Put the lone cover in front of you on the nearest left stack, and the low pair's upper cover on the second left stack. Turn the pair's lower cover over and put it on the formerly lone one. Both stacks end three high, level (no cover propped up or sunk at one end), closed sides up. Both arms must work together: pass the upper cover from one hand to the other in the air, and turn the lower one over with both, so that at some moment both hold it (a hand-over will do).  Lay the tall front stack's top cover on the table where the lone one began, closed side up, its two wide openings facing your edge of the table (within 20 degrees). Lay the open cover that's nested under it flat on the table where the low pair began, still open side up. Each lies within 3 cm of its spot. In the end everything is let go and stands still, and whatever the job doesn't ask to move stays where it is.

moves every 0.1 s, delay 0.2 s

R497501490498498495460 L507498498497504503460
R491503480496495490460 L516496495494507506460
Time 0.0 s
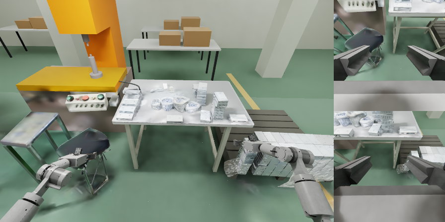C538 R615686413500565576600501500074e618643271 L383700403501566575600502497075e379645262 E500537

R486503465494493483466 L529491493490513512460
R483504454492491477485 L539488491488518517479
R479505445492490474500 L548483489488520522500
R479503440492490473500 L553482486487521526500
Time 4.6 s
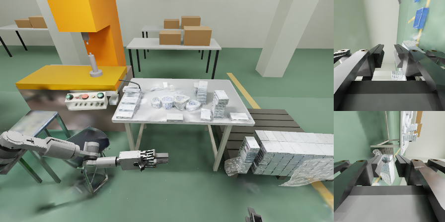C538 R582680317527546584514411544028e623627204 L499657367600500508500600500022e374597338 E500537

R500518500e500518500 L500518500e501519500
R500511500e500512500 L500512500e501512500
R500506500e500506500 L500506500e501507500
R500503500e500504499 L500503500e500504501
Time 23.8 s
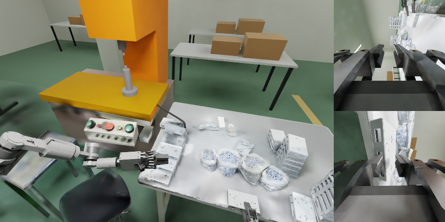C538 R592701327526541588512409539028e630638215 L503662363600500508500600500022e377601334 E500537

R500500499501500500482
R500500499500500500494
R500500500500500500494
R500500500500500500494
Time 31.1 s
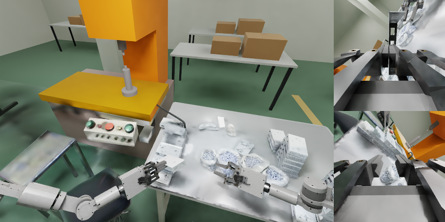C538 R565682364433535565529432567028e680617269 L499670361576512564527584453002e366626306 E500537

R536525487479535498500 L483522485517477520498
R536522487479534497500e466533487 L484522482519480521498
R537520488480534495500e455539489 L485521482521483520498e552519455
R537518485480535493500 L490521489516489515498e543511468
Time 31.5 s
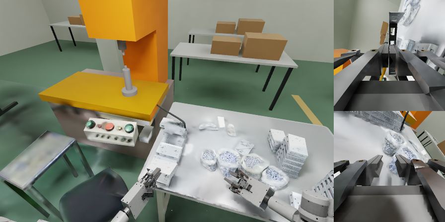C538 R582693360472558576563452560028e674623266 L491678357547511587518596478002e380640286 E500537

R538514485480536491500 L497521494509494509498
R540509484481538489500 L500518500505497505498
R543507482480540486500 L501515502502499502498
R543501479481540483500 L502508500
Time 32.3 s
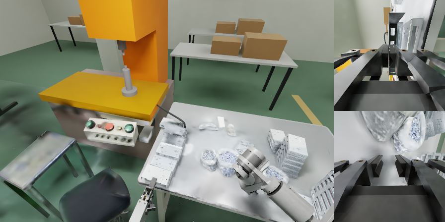C538 R620701344562578511578438496028e622643285 L487691354532500595499600500002e399645273 E500537

R534491478490527479500
R529497481493518485500
R525502484495510491500
R520506489498505496500
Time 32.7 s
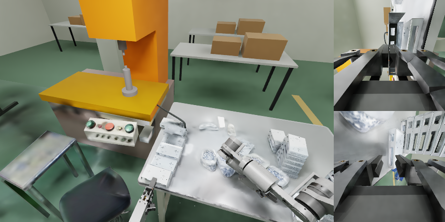C538 R636699333578553468549415480028e608637300 L487691354532500595499600500002e399645273 E500537

R516507492
R508504496
R503501499
hold
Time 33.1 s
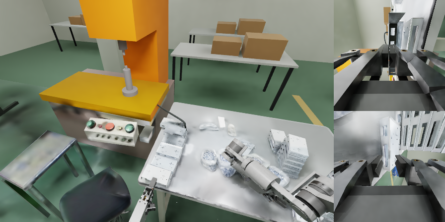C538 R644701328579547461543412479028e609636301 L487691354532500595499600500002e399645273 E500537

hold
R505501497500500499500 L499499498500501500498
R510501495500499498500 L498499497500502501498
R511503495 L500503499
R510505495 L500508502
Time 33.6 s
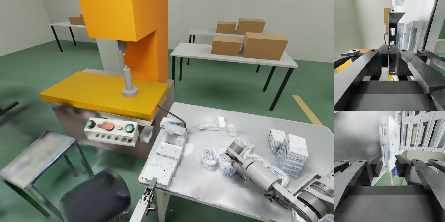C538 R645701328579547461542412479028e610637300 L487690353533500594500600500002e399645273 E500537

R508504496 L501508502
R507502497 L501507502
R506501498 L501507502
R505500498 L501507502
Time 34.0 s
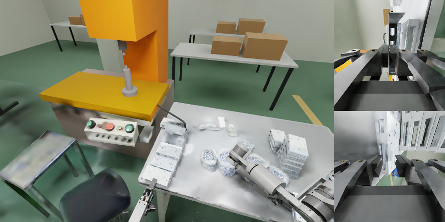C538 R649702326580546461541411479028e613638298 L487693353534500594498600500002e399645273 E500537

R503498498 L501505502
R502497499499500499500 L500504502
R502497499498500497500 L500504501
R501496500498500496500 L500504501
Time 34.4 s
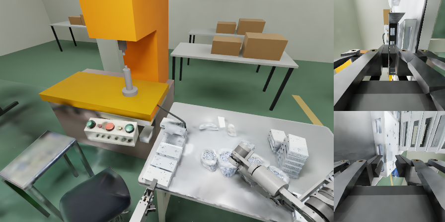C538 R651702325580546461541411479028e614638297 L487695354534500594498600501002e402644273 E500537

R500496501498500496500 L500503500
R500496500498500495500 L500502500
R499497500499499497471
R499499501500499500471
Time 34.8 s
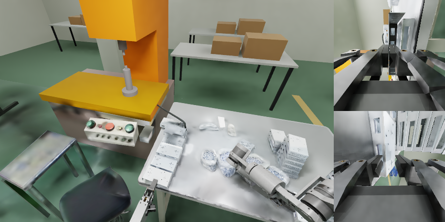C538 R651701325582540460536409482028e612638299 L487696354534500594498600501002e403644273 E500537

R500500501500500500482 Le500499506
R500500500500500500494 Le500499506
R499500500500500500494
R500500500500500500494
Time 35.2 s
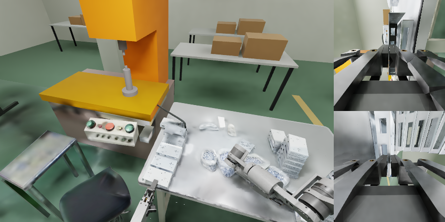C538 R651700325583539460535408483007e611637300 L488696354534500594498600500002e404644273 E500537

hold
hold
hold
hold
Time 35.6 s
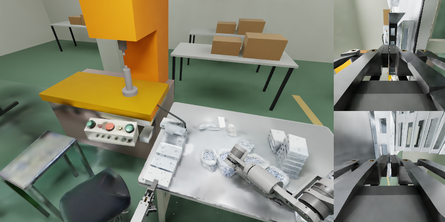C538 R651700325583539460535408483007e611637300 L488696354534500594499600500002e404644273 E500537

hold
R493499501 L500501500500500500520
R487498501 L500501500500500499520
R490496501 L500500500500500500517
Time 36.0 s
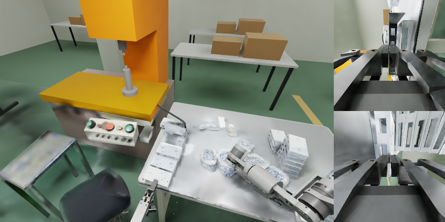C538 R651700325583539460535408483007e611637300 L488696354534500594499600500003e404644274 E500537

R496494501
R497488501 L497500491500501499500
R497483501 L493499481
R497479500 L495489481501510495500
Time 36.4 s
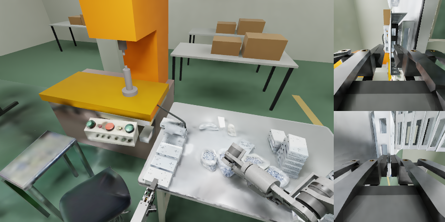C538 R647698325583539460536408483007e609637300 L488696354534500594499600501020e402644274 E500537

R497477500 L500480483503518490500
R495479513503494501494 L507467503505532489500
R494481525505488503494 L519456518505543489500
R490483541508477507494 L519452532505545497500
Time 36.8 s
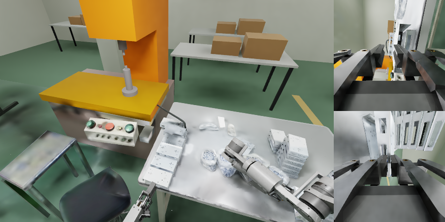C538 R645689327583540462536408483007e612637300 L488690347553493585511599501020e390641282 E500537

R488483554511470509494e519507484 L523454532506544504500
R485484556511466508494e522508480 L520459530506536509500
R484485555511465507494 L517466526507529512500
R482487552510465507494 L514473519505521509500
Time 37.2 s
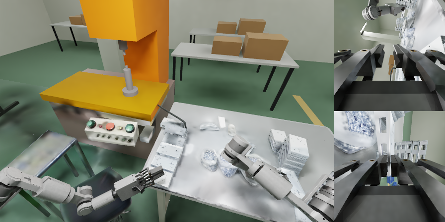C538 R640681346586551499551415488007e620639296 L497671358592488537515599496020e377620318 E500537

R480488551510464506494 L510482513505514507500
R476490546510464505494 L505491506503507504500
R473491542510464505494 L501498502
R469494536509465504494
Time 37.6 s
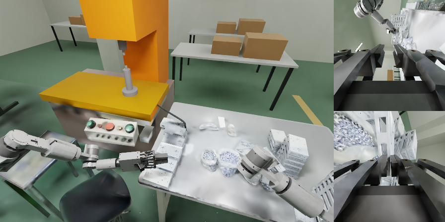C538 R631676369567555549561421505007e637638288 L502661365599498510502600500020e380600335 E500537

R467495531508465504494
R465497523507467504494e555474479
R465498517507469503494e548472481
R463498511507471503494
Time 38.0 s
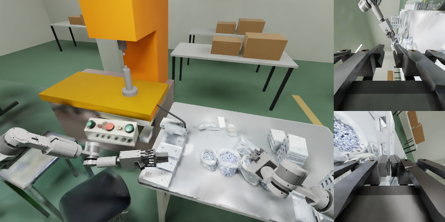C538 R616673384528550582559424527007e660630280 L503661365600499509501600500020e381599336 E500537

R463497508506471503494
R462497504506472503494
R463496502506473502494
R460495499506472501494
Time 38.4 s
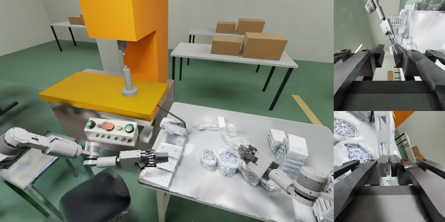C538 R599671388486541590548423543007e677618276 L503661365600499509501600500020e381599336 E500537

R459494498507471500494e510487503
R458494496508471498494e504493507
R456495493508471498494
R457494492508472497494
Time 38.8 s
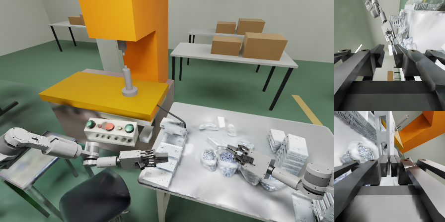C538 R581670387449533579528419552006e683611278 L503661365600499509501600500020e381599336 E500537

R458494492509473496494
R459493492510474496494
R459494490511473497494
R458494488513472498494
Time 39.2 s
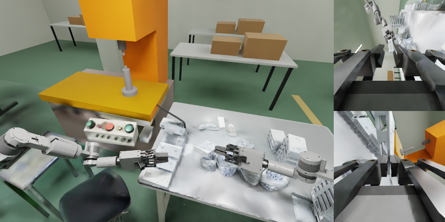C538 R563668383422528556503412548006e681610287 L503661365600499509501600500020e381599336 E500537

R457493486514472499494
R457492486514472500494
R459491486515472500494
R464491487513476501494
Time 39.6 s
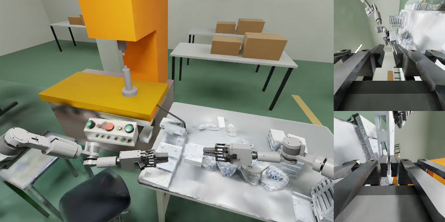C538 R547666377406524526484405527006e669614299 L503661365600499509501600500020e381599336 E500537

R470493489511480501494
R478496492509486501494
R484497494506490501494
R492498496503494500494
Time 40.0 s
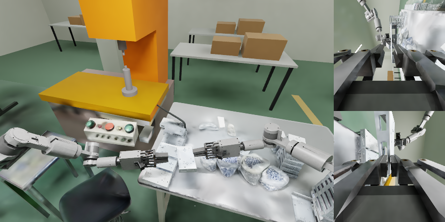C538 R534664373402521498479402503006e653616313 L502661365600499509501600500020e381599336 E500537

R497498499
hold
hold
hold
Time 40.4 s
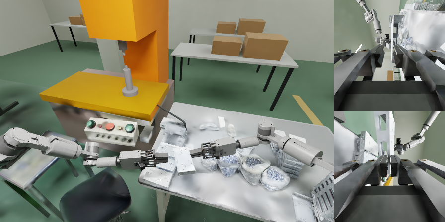C538 R531664371403521492479402498006e648616317 L502661365600499509501600500020e381599336 E500537

L507506493500497500500
L513511487499494500500
L516508491498496500500
L517503500
L517500503
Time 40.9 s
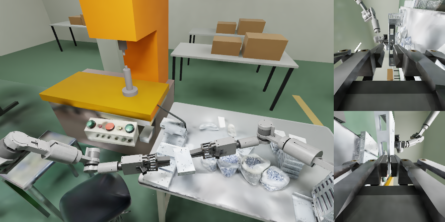C538 R531664371403521492479402498006e648616317 L505665361599500513500600500020e381601334 E500537

L518499502
L515500502500500500496
L512500502
L508500501500500500487
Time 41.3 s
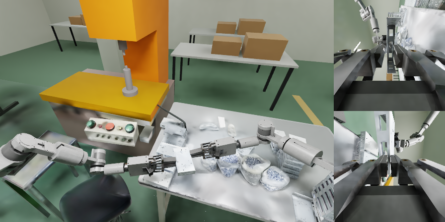C538 R531664371403521492479402498006e648616317 L512665362599500513500600499020e386603334 E500537

L505500501500500500490
L502500501500499500488
hold
hold
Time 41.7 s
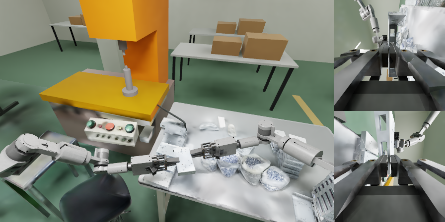C538 R531664372403522492479402498006e648616317 L515665363599500514500600500002e388604334 E500537

hold
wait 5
R500500500500500500514
R499499500500500500508
R509497500500501500533
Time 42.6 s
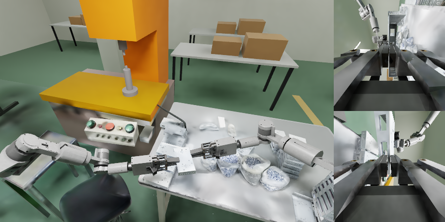C538 R532664372403522492478402498006e648616317 L516665363599500514500600500002e388604334 E500537

R519497501500502501526
R534503499500509504519 L498501501499496499498
R543510495499515507500 L496500502497490498498
R552522489496526508500 L492502504493483497498
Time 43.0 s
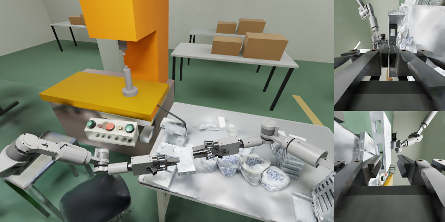C538 R535661372402519495482402498037e653616312 L516665363599500515500600500002e387604333 E500537

R554530484495533508500 L489502507490478497498
R558536479492536504500 L487504507488477499498
R557535479490537501500 L486504507488477500498
R557534477487536497500 L486504506489478502498
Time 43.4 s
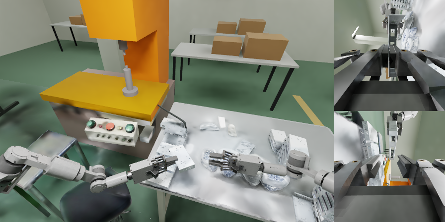C538 R556670368406509533493400507039e669622283 L513665365591499540505600491002e379612326 E500537

R557533476484535495500 L487506505489479504498
R557531476481534493500 L488505505489480505498
R557531474479533493500 L487505505489481507498
R555526475478530492500 L487504505489482511498
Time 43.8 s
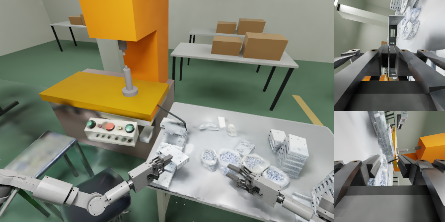C538 R580683360436523574497404528039e674622245 L506667368573511567504598479002e374623314 E500537

R553525473477527492500 L487504505489482514498
R551519474476524493500 L488504503490484515498e534511492
R549517473476523494500 L488505502490487517498e538507496
R549513472475520495500 L492511503492491513498
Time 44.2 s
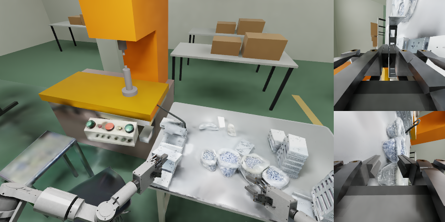C538 R603693350475554580506418557039e671620225 L500668371549533581493594466002e382630307 E500537

R548510470474518495500 L498515504495494508498
R549504468473516495500e507504528 L499515504497497504498
R548499464472515497500e508503534 L501513503
R547493460471513498500 L501508502
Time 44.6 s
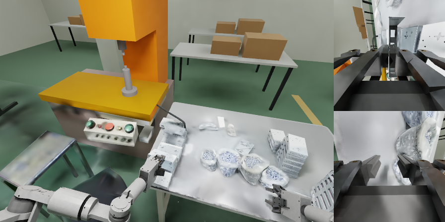C538 R624699337502582557521444580039e673620230 L497673372532548582482588456002e393631306 E500537

R546488459471511498500 L500502500
R541486461474510498500
R537486464477509499500
R527497474484506499500
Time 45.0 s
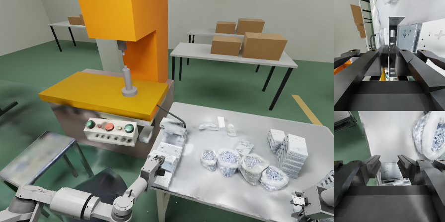C538 R643696320512598517537480591039e678618244 L496675373531549582482587455002e394631306 E500537

R518508484490503499500
R509513491495501500500
R505513495
R503508498
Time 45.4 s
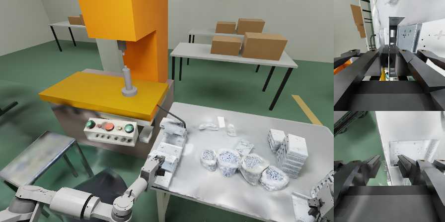C538 R653696311513599495544498590039e681616251 L497675373531549582482587455002e394631306 E500537

R501503499
hold
hold
hold
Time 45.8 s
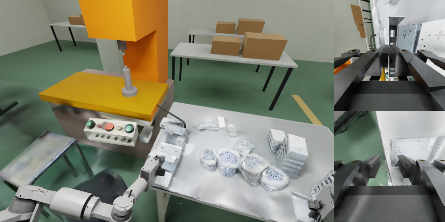C538 R654698309513599494544499590039e681616249 L497675373531549582482587455002e395631306 E500537

R502505502499498500493 L501506501501499501498
R503509504499497500493 L502512501502497502498
R502514503500498500486 L502513501
R501517501500499500492 L502512502
R500516499500500500492 L501511503
R500514500 L501511503
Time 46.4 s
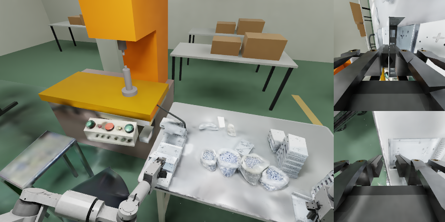C538 R655702311513599494541500591026e680616250 L498679373528548583482588456002e398632305 E500537

R500510500500500500490 L500507501500500500514
R500507500500500500491 L500504500500501500508
R500504500500500500482 L500506499500500500515
R500502500500500500489 L500509498500500500508
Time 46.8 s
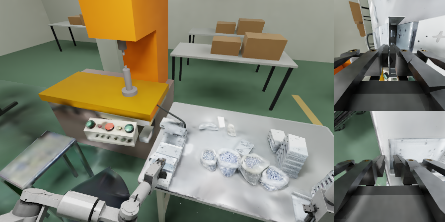C538 R655707310513599494541500591015e679618249 L498683375529548583482588456006e398632304 E500537

L499512499500500500510
L499513499500500500506
L499512500
L500510500
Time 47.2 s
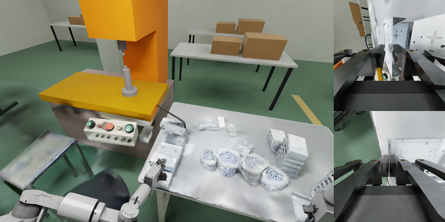C538 R655708310513599494542500591001e679618249 L498686374529547583482588456018e398633304 E500537

L500507500
L500504500
hold
hold
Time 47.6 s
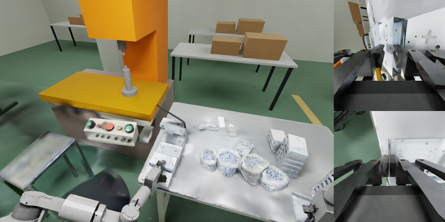C538 R655708310513599494542500591001e679618249 L497690374529547583482588456020e398633303 E500537

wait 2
R497500501 L500501500
R494498501 L500502500
R490499501 L497499490
R488500501 L493495481
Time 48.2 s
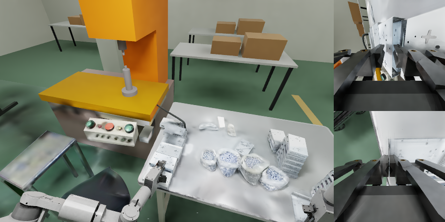C538 R655708310513599494542500591001e678619249 L497690374529547583482588456020e398634302 E500537

R490499502 L491489475504506502500
R493499501 L490484473508511504500
R494493501 L493485485516522510500
R494486501 L498487497524532515500
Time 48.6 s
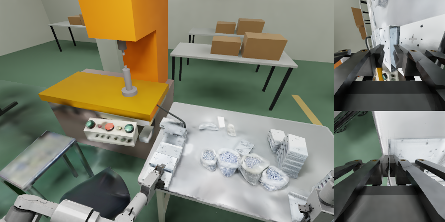C538 R651708311513599494542500591002e676621250 L496687366533545583478589461020e392634302 E500537

R495481501 L498488503528534518500
R495478502 L500487502530533520500
R488473503 L501487502532531521500e471468529
R481470504 L500487503533529521500e478468526
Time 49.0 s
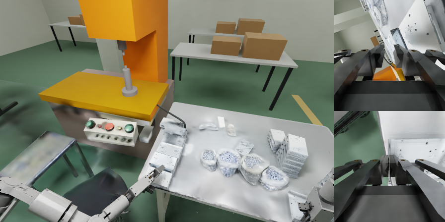C538 R648702310513599493542501591002e676621253 L495681363561527574451587508020e375625311 E500537

R461479508500497502499 L501489501535527521500
R444489511500496503499 L502489502537525521500
R434497513499495503499 L504490501539523520500
R433501513499494503499 L504490502540521519500
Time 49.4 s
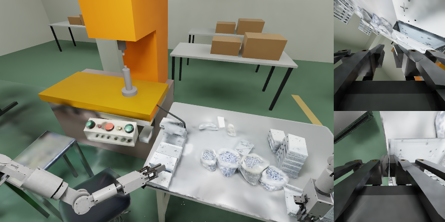C538 R636692313512599493541501591002e671625262 L496676363582518555445549567020e368612323 E500537

R433502515501492502499 L505492501540520518500
R433503516503491502499 L506492502541519517500
R433502518505490501499 L506493502543517516500e504486510
R434502519507490500499 L507494502543516515500e504489508
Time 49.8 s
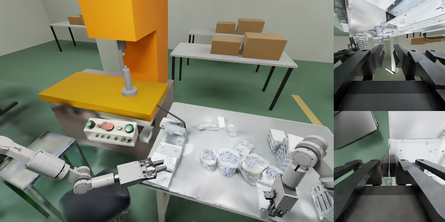C538 R608692318509599495531502595002e652635277 L499672363592515537465485593020e369602331 E500537

R435500521510489501499 L508496502543515514500
R436498523512489501499 L508496503544514513500
R437495526514489501499 L509497504544513512500
R437493528515489501499 L510497504544512511500
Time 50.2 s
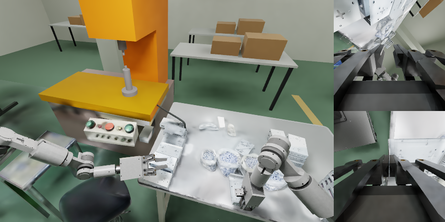C538 R581693326508599507516491598002e632640287 L501669364595516525495425566020e371596335 E500537

R438489529514489501499 L510498503543511509500
R439486530514489502499 L509498503541510508500
R443482530512491503499 L508499503535508507500
R447481528510492504499 L507499503528506505500
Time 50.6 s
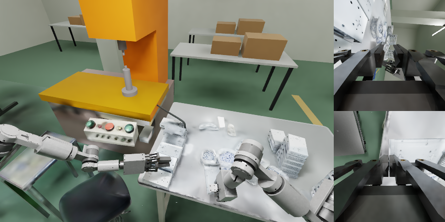C538 R555689338504596529501471596002e616640294 L505669365597517520517401504020e375595336 E500537

R456481524506493504499 L505500502521505503500e500506496
R464482519503495504499e481490517 L503500502515503503500e499506497
R474486514502497504499 L501501500507501502500
R482490511501498503499
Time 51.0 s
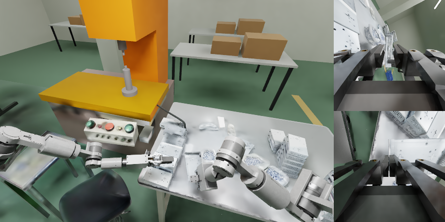C538 R535682349495592540492460591002e605637300 L508668366597517518522409464020e376597336 E500537

R491495505
R497498502
hold
hold
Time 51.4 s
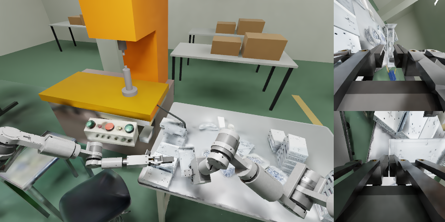C538 R529679352492591540492459591002e601635303 L508668367597517518523411461020e376597336 E500537

L504505499499502500500
L508510499498503500500
L513508500
L517504501
L518503501
